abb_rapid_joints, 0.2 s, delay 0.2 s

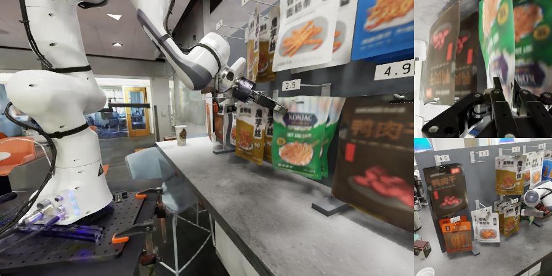R joints -6 -2 8 -134 -104 150 124, 626 -36 270, 73 -46 -50, 53 85 1, 15. Camera 316 -531 291, 13 97 -19, 99 -14 -3
MoveAbsJ [-5.8,-2.0,7.6,-134.3,-104.5,150.3,124.5], vmax, fine, tool0;
g_MoveTo 15.4;

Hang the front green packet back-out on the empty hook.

MoveAbsJ [-5.7,-1.9,7.7,-134.3,-104.5,149.9,124.2], vmax, fine, tool0;
g_MoveTo 9.0;
